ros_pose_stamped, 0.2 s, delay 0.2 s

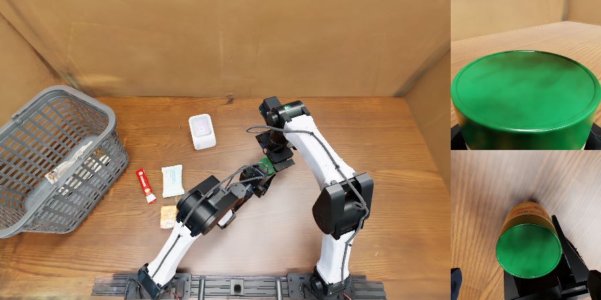R 385 -115 135, 0 1 -100, -93 -38 0, 94. L 376 -108 42, 72 -69 -8, -69 -72 0, 67. Camera 31 38 858, 47 1 -88, 0 -100 -1
right_pose: {position: {x: 0.3852, y: -0.1153, z: 0.1355}, orientation: {x: -0.830, y: 0.557, z: 0.003, w: 0.004}}
right_gripper: {position: 0.0937}
left_pose: {position: {x: 0.3765, y: -0.1079, z: 0.0420}, orientation: {x: 0.682, y: -0.273, z: 0.629, w: 0.255}}
left_gripper: {position: 0.0669}

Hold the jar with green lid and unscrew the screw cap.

right_pose: {position: {x: 0.3802, y: -0.1107, z: 0.1032}, orientation: {x: -0.829, y: 0.559, z: 0.005, w: -0.003}}
right_gripper: {position: 0.0942}
left_gripper: {position: 0.0576}
